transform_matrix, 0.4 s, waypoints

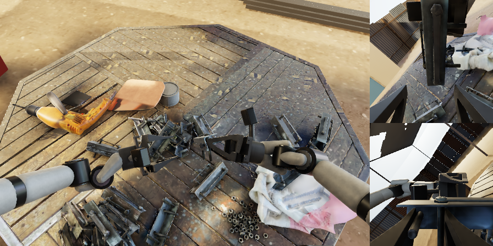R 425 -95 297, 9 97 23, 58 13 -80, 31. L 446 2 251, 29 -96 -4, -76 -20 -62, 53. Camera 6 -22 879, 64 -2 -77, -3 -100 0
right matrix: 0.810 0.579 0.095 0.425 -0.209 0.134 0.969 -0.095 0.548 -0.804 0.230 0.297; gripper: 0.031
left matrix: -0.586 -0.756 0.291 0.446 -0.215 -0.202 -0.956 0.002 0.781 -0.623 -0.044 0.251; gripper: 0.053

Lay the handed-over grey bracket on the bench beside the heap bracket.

right matrix: 0.809 0.580 0.093 0.425 -0.209 0.136 0.969 -0.095 0.549 -0.803 0.231 0.297; gripper: 0.000
left matrix: -0.590 -0.766 0.255 0.438 -0.136 -0.217 -0.967 -0.020 0.796 -0.605 0.024 0.260; gripper: 0.054
